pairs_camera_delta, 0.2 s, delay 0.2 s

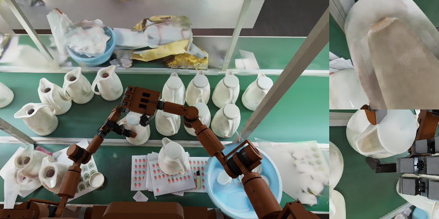R -138 33 1172, 11 45 89, 39 80 -45, 48, tips -129 -46 138, -172 -124 129, -119 -129 129, -96 -155 116. L -162 103 1243, 76 63 13, 16 -38 91, 89, tips -127 33 146, -188 154 115, -162 182 115, -131 202 102. Camera 1271, -2 -47 -88

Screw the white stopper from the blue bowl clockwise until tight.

R: position x=+2 y=+5 z=-2 rotation rx=+0.0 ry=+7.7 rz=+12.9 grip=-2 index index_x=-1 index_y=+0 index_z=-1 ring ring_x=+0 ring_y=+0 ring_z=+0 | L: position x=-4 y=+0 z=+2 rotation rx=-0.2 ry=-0.2 rz=-0.5 grip=-2 thumb thumb_x=+0 thumb_y=+0 thumb_z=+0 index index_x=+0 index_y=+0 index_z=+0 middle middle_x=+0 middle_y=+0 middle_z=+0 ring ring_x=+0 ring_y=+0 ring_z=+0
